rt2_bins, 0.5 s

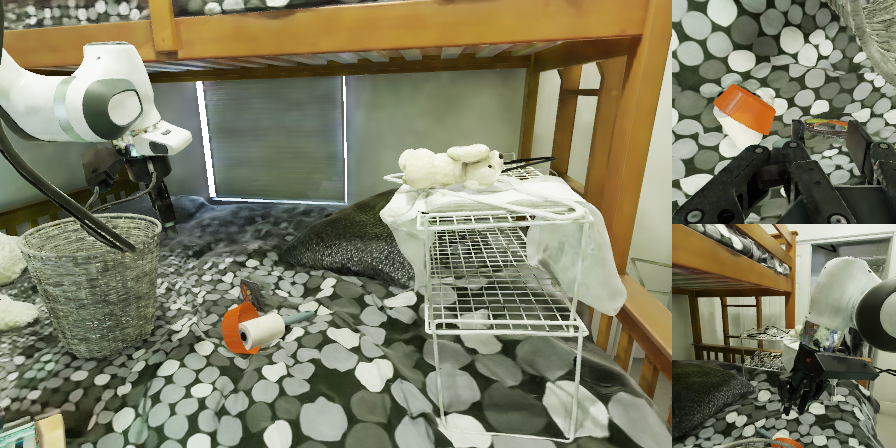R 343 385 315, 16 22 -96, 4 97 23, 37. Camera 193 -470 560, 52 80 -30, 83 -55 -4

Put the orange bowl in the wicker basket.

0 165 117 100 141 149 135 149
